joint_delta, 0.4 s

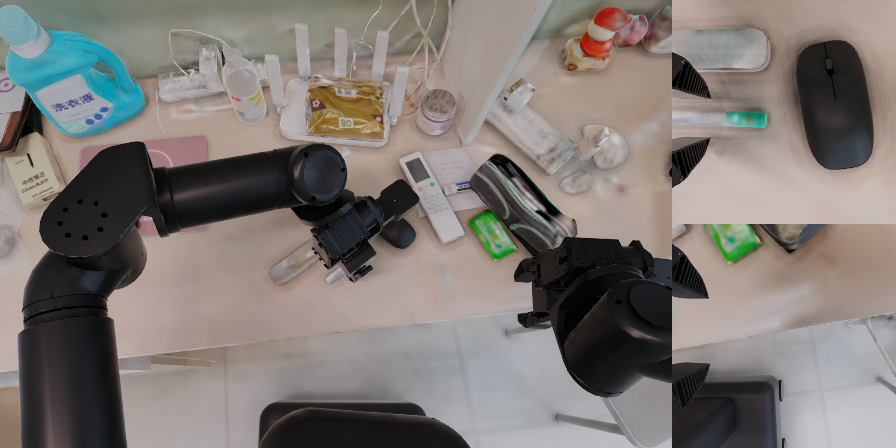R joints 76 -102 -75 -153 161 -76 -66, 286 -290 111, 0 0 -100, -100 5 0, 53. L joints 87 164 78 -88 148 67 58, 360 0 35, 0 0 -100, -79 -61 0, 32. Camera 167 11 849, 32 1 -95, 1 -100 -1

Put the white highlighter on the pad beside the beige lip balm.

R500500500500500500500501 L523506503515469500485499
